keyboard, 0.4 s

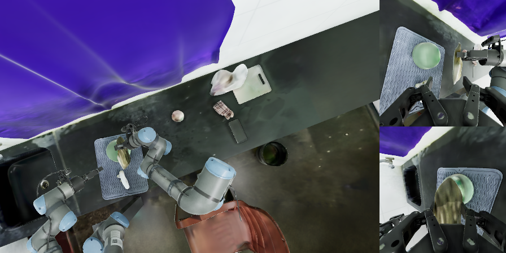R -400 1273 12, -65 73 -20, 70 68 22, 59. L -499 1210 -110, 55 69 47, 66 -70 27, 74. Camera 1444, 0 99 11, 100 0 0

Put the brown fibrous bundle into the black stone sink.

R> a33 r2 s13 k1 q3 j2 x41 L> d22 r4 w7 i1
